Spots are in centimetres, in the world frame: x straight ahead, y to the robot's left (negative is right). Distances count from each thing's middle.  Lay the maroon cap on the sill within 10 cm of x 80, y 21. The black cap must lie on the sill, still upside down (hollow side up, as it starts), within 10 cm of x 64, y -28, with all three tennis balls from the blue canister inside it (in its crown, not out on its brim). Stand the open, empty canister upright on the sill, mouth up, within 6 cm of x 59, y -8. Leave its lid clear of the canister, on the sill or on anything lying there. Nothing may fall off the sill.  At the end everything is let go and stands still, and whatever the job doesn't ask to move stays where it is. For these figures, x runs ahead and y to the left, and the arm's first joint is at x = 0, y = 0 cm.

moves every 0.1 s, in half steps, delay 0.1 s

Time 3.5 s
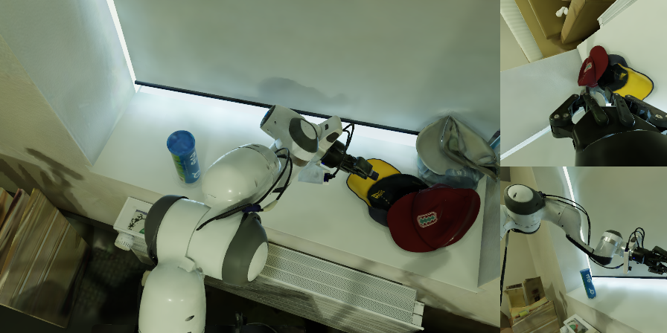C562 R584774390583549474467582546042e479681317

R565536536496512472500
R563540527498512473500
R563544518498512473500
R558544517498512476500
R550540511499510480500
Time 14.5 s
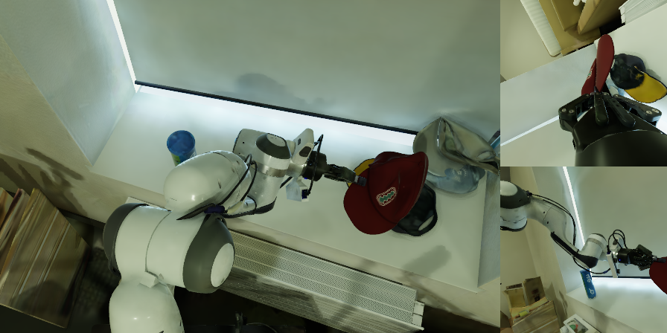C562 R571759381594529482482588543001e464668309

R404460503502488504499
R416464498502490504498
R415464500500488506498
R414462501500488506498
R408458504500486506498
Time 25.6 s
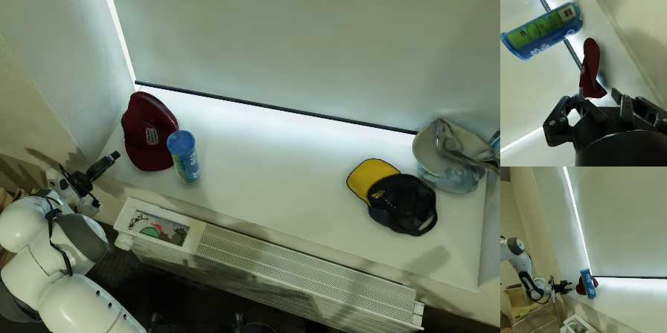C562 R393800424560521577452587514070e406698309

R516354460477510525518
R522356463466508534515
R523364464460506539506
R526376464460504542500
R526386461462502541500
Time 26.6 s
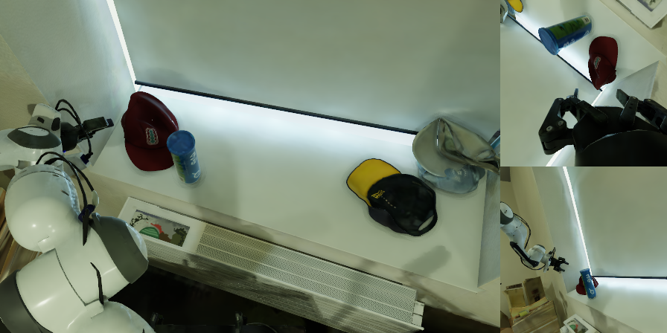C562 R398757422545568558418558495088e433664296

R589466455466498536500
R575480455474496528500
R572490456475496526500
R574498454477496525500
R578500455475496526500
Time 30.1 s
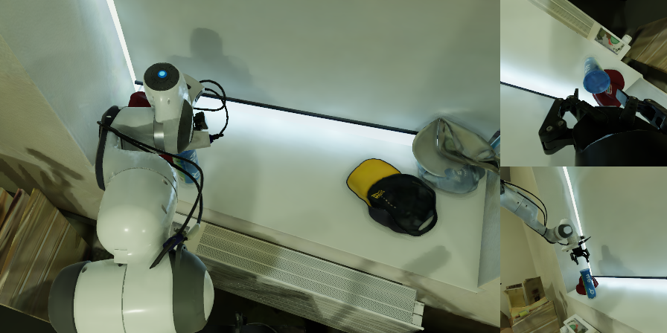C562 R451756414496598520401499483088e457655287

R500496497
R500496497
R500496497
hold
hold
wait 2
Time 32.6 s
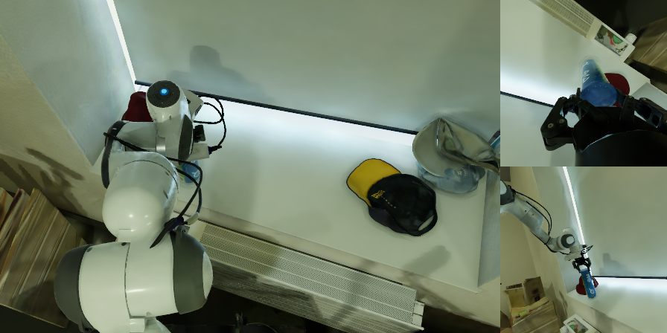C562 R448772415495598520402499483079e456658294

R500512511500502497460
R500512508
R503512506
R504514504
R506512503
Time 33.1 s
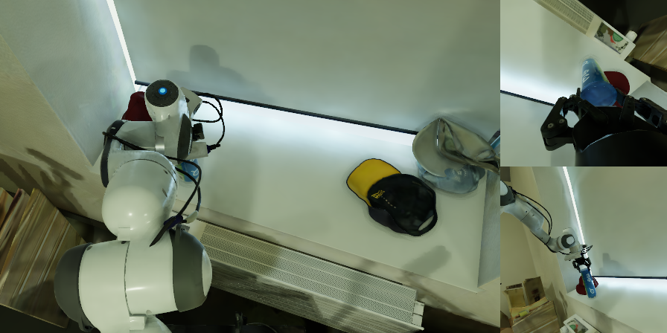C562 R448772416495598521401499483079e455659295

R504492501
R504474501
R506456500
R506440497
R507446493
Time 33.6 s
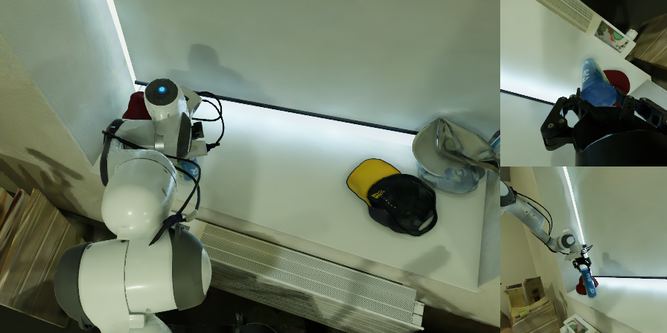C562 R447771418496598522401499484079e455659295

R508454486
R509464481
R509470479
R509472479
R508472477
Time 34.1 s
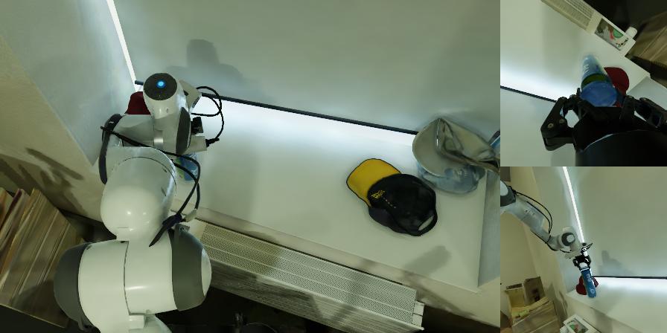C562 R447768419496598522401499484079e455658295

R507474481
R504480484
R501490490
R501502493
R500508494
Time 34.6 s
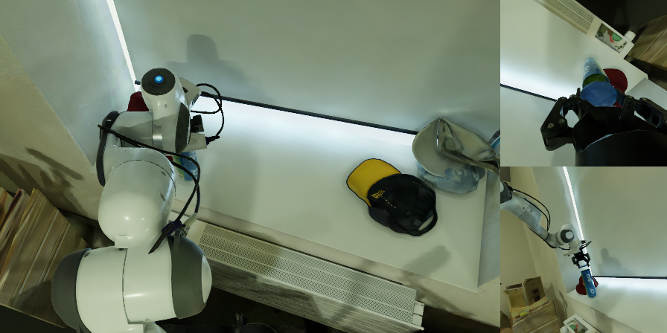C562 R448763417497598520401500484079e455657292

R500510497
R500506500
hold
R500500506
R500500506
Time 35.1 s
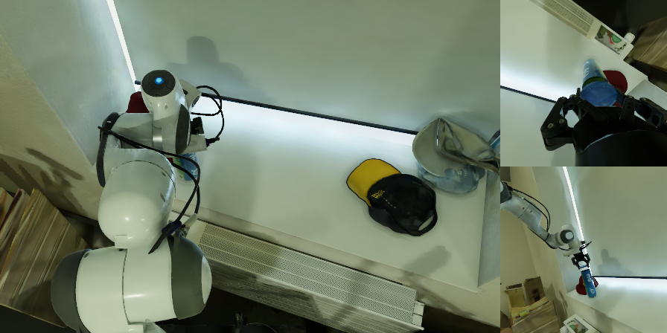C562 R448765416497598520401500484079e455657292

R500500506
R500500506
R500500506
R499500504
hold
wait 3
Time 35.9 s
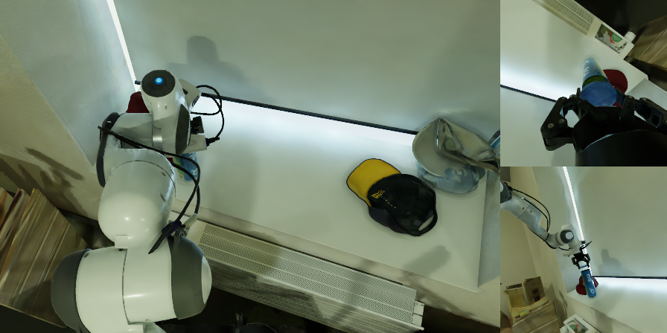C562 R448764416497598520401500484079e456657292

R526502513499496501490
R555500527499490501490
R556500528499490501490
R565500539500488503490
R566500543499486504490
R571500550497484506490
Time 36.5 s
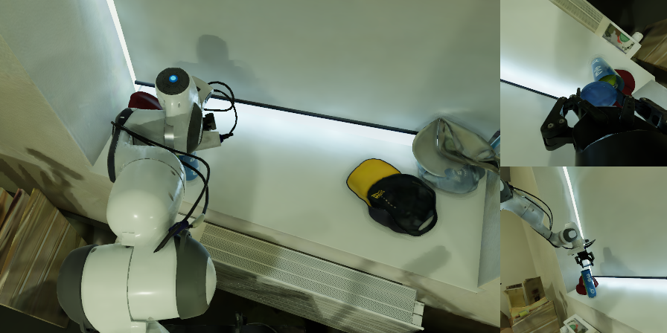C562 R459764420498598522402503480079e458658294

R552502541497486506490
R554504542495486506490
R556502545495484506490
R566500549495482506490
R552500541495486506490
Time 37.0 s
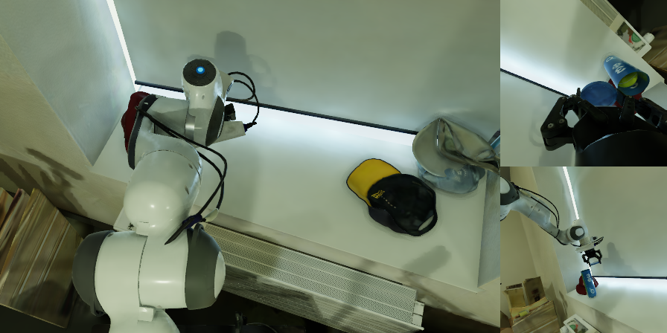C562 R471763425498598522404504474079e461661299

R554506542495484509490
R556512545495484509490
R566514549495482509490
R549512541496486507490
R539534540496484507490
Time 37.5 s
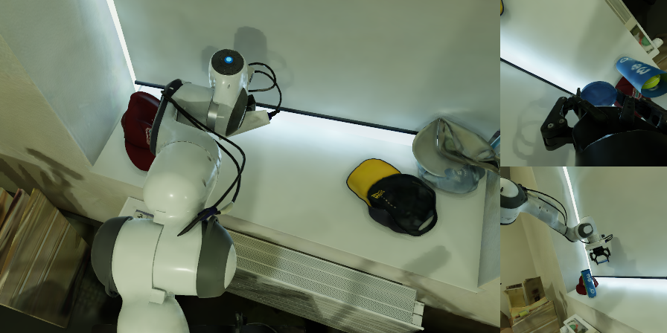C562 R485764431497598521406504467079e465666305

R531554537497484509490
R529570536496482510490
R522586532497484509490
R512594528499486510490
R499598527500488508490
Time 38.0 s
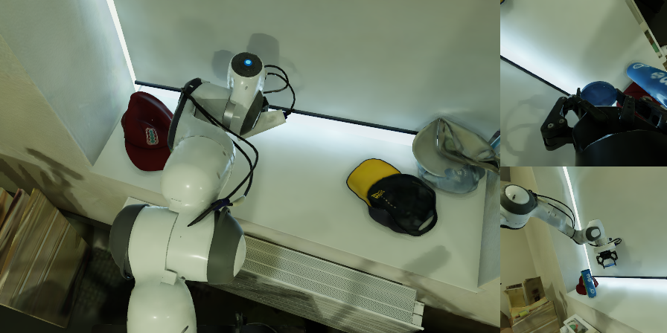C562 R493777434496598518409503460079e468673313

R492570526503490508490
R491568524503492508490
R491572521505492510490
R492582520505492510490
R495566520503492508490
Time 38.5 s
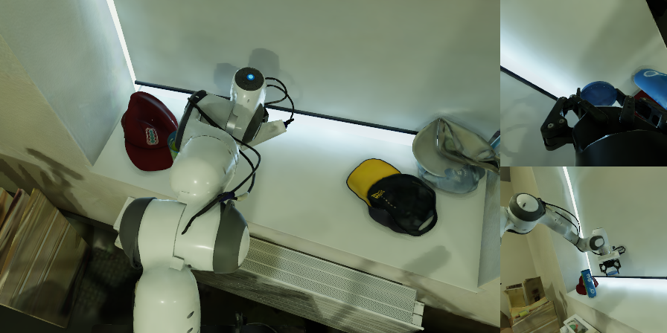C562 R493792435495598517410503456079e470679318

R495574517503492508490
R493578519503492508490
R493582519505492510490
R495582520505492510490
R496574521505494510490
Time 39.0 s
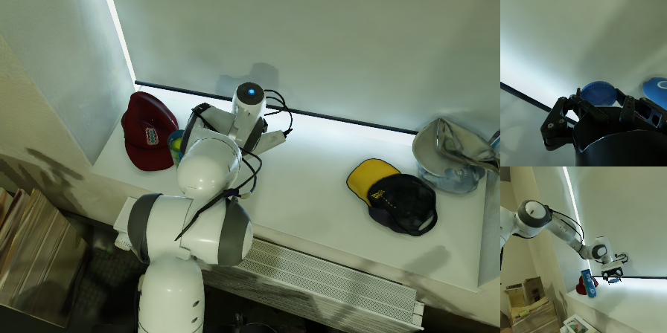C562 R493806434494599516412502453079e471685322

R495552523504496507490
R495542523504496507490
R494534521506496508490
R494532521505496510490
R493526519503496508490
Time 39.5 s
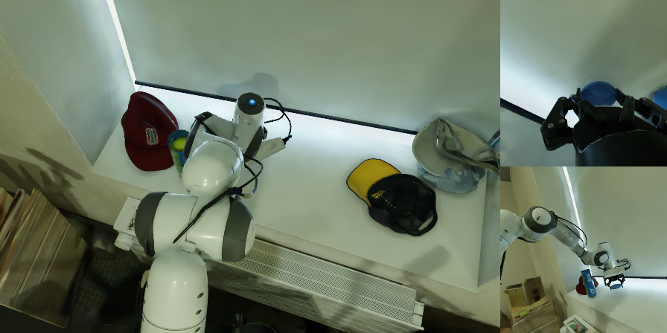C562 R493814435494598516412502452079e472690325

R495524520503498508490
R495522520503498508490
R495524520504498507490
R495524517506498508490
R495526517506498508490
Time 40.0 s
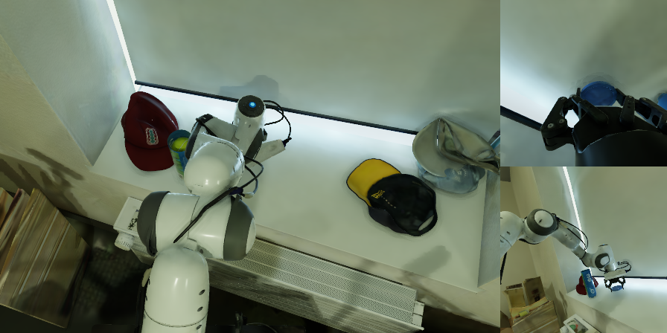C562 R493818435494598516413502451079e473693327

R493524516503498508490
R493516516503498508490
R495510517503498508490
R495506517503498508514
R495506517503498508508
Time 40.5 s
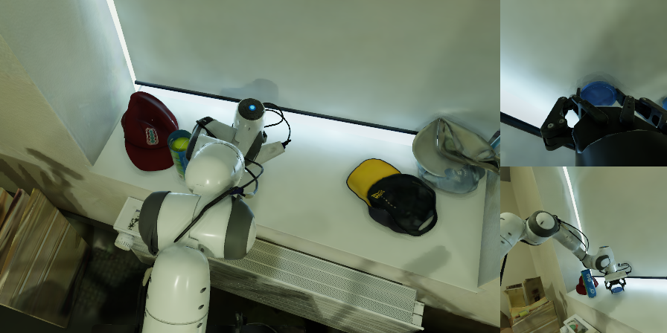C562 R493820435494598516413502451079e473694327

R495506514503498508508
R495506511503498508500
R499506507
R499502504
hold
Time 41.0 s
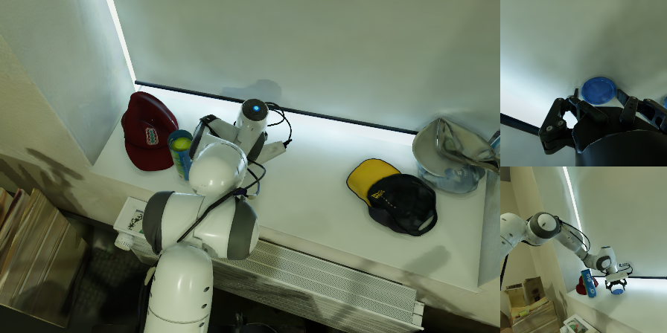C562 R493821437490598518413500451087e474696328

R496498499
R496498496
R497498494
R498498493
R500498494
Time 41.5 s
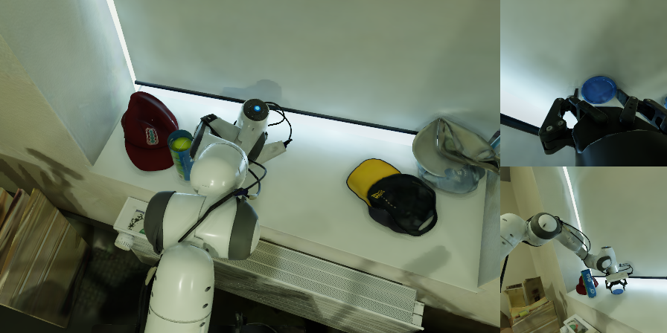C562 R492821437489598518413500450087e475696328

R498498496
R500498497
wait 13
R503468497
R506436497
R525400488
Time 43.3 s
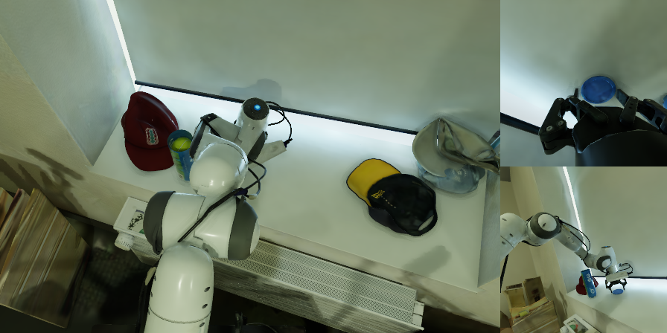C562 R492820437489598518413500450087e474695327

R543378478500502497500
R560396457501500493500
R566424442501498490500
R567450432503496489500
R569472424504494484460
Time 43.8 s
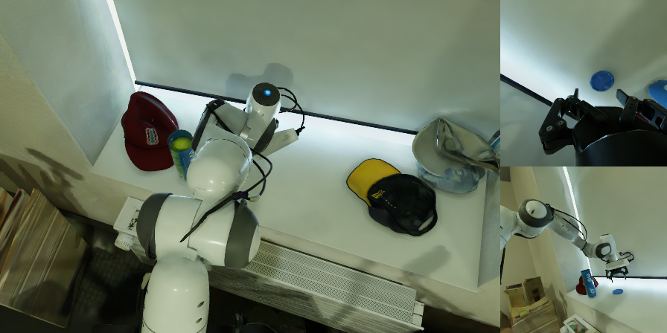C562 R502800435492598519413503451087e475684321

R571482424505492480460
R573486426508492477460
R573488426508492477465
R572486427509492476475
R573486429509490476485
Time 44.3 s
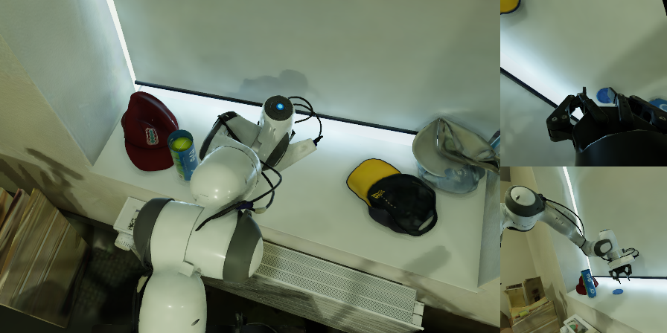C562 R516797423501598521415512449050e476676314

R573484429509490476495
R570484429509490476500
R570484429511490474500
R569484430511488474500
R567484432509488476500
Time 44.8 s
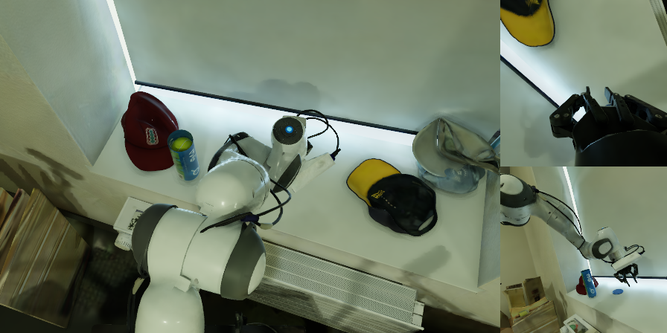C562 R532795409514595526419526447040e477670307

R566482433509488476500
R566480436509488476500
R566480436509488476500
R565480437511488477500
R566482439511488477500
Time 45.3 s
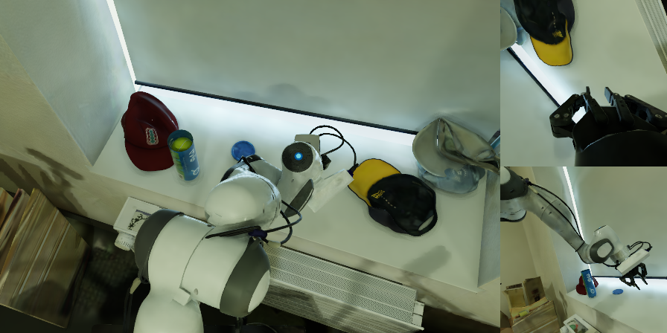C562 R546793398524592530425537446040e479667302

R566482442509488476500
R565484443509488476500
R568490451511488474500
R567496461512488476500
R560502471509488479500
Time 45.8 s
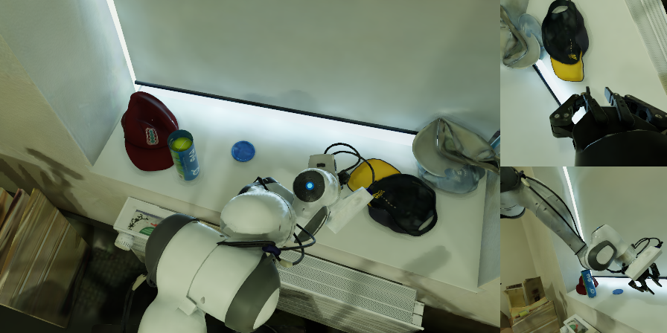C562 R561791386535587535432549446040e483665299

R548506485509488481500
R536516506508488486500
R526522522507488487500
R521526531507490490500
R519524535507490490500
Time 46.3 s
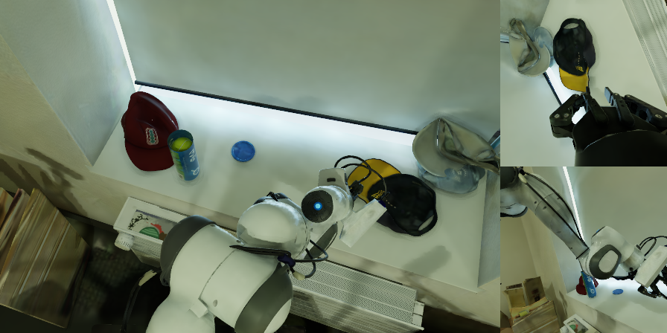C562 R570792380541583538438556445040e488667298

R521520536505492491500
R519518535505492491500
R521518533505492491500
R522518532507492490500
R519516529507492493500
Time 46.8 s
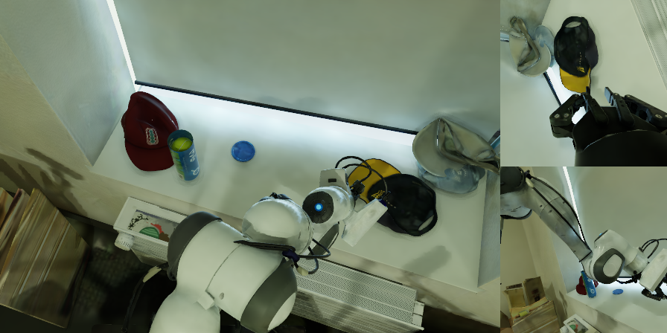C562 R572794381543582539439558445040e490670300

R516514526507492493500
R511510527505492494500
R505506527505492494500
R502504527505492494500
R501504525505492494500
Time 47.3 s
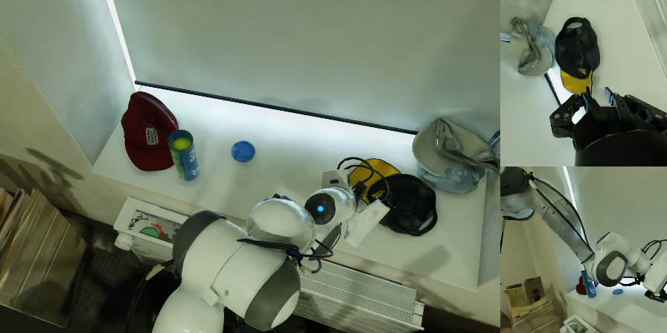C562 R574795382544581539441559445040e492671301

R502508521506494497500
R503508514
R504504507
hold
hold
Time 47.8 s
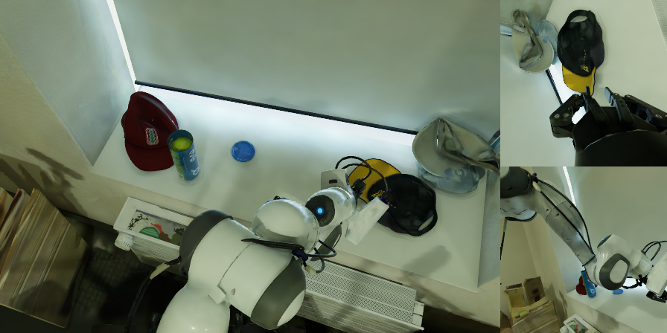C562 R575797385544579543444561444040e494673302

R496496502
R496498499
R496498499
R497498497
R497498497
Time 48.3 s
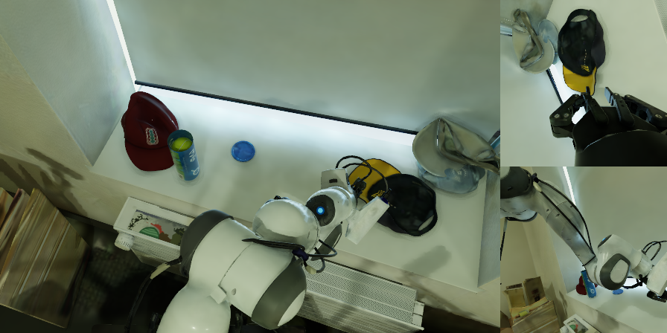C562 R575796385544579543444562445040e494673302

R497498497
R497498497
R497498497
R497498497
R497498497
R497498497
R497498497
R497498497
R497498497
R497498497
R506516505
R516534515
R526552525497498500500
R538566536
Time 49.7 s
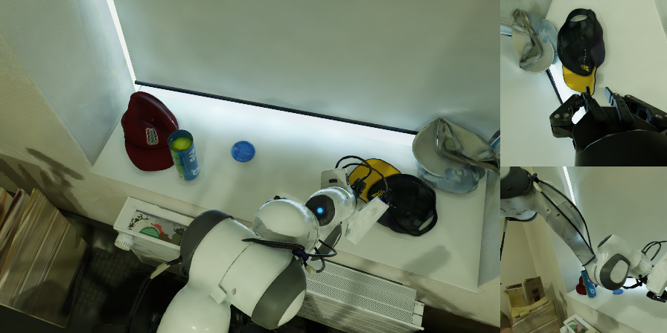C562 R575797386544579543444561445040e494674303

R545574543500496500500
R549576544
R546570541
R545564540
R535546533501500499460
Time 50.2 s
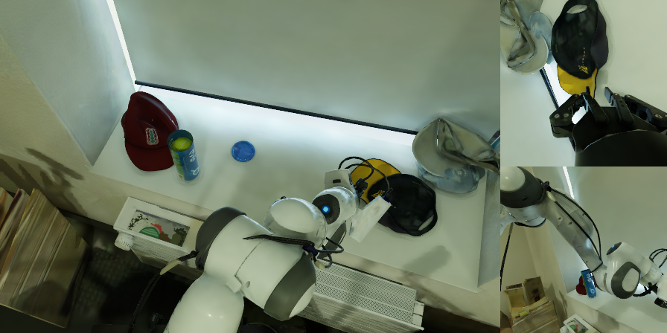C562 R579806390543580543445561443040e499682307

R525534526503500500460
R519524521501500501463
R515518517501500501473
R515516514501500501483
R514516511500500500492
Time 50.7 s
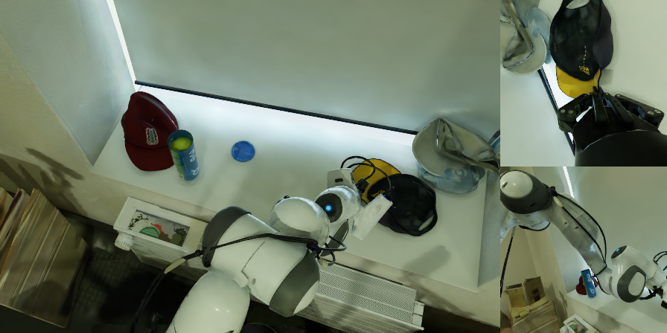C562 R581809392543579543445561443005e502686309

R512516508
R507514507
R503512503
R500512500
R497512497
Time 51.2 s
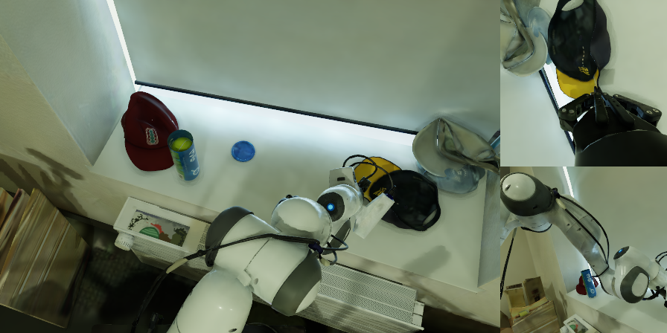C562 R583810394544579544445562444001e503688309

R496510496
R496510496
R490488496
R484466496
R477444495
R472422495
R473424494
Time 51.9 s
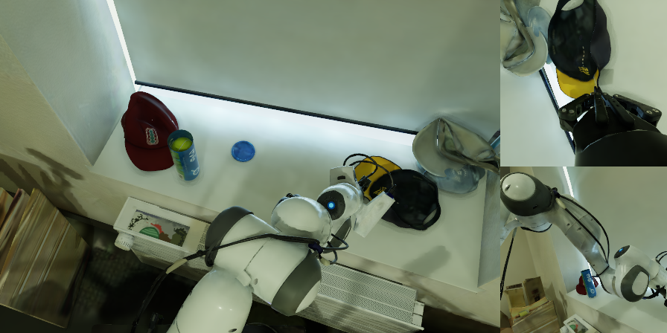C562 R583809395543579544445561443001e502687309

R474438487
R477456481
R480470478
R481474479
R482474481
